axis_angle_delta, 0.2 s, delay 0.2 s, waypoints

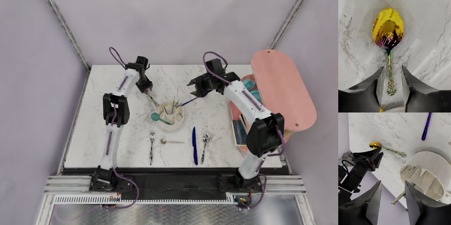R 425 -84 209, 53 33 -78, -68 -39 -62, 39. L 534 162 42, 31 -3 -95, 56 -80 21, 26. Camera -144 24 956, 50 1 -87, 0 -100 -1

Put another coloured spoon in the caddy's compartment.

right position: 3.2 -2.4 -8.0; rotation: -0.59 0.80 -0.12 18.6; gripper: 3.3
left position: -0.4 0.0 -2.4; rotation: -0.01 0.02 1.00 2.0; gripper: 2.7
